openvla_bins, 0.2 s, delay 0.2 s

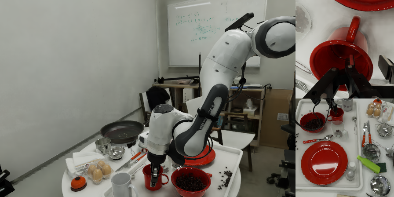R 21 343 822, -10 91 39, -4 39 -92, 45. Camera 607, -5 -96 -26

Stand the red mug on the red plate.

128 128 128 128 129 128 13
